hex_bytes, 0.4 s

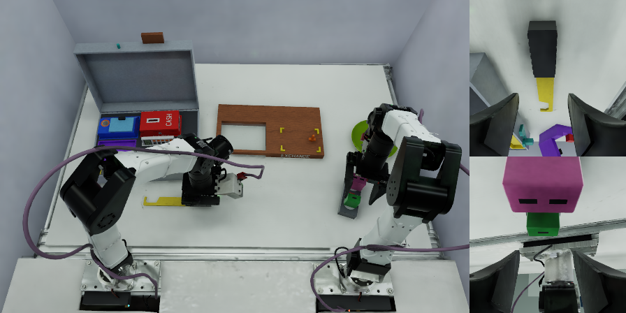R 346 879 370, -9 95 -30, 95 -1 -30, 61. L -122 910 387, 0 100 0, -2 0 -100, 56. Camera 976, 0 87 49, 100 0 0

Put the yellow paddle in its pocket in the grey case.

7FD8017FC8078087FD4C98008008008008008005E6
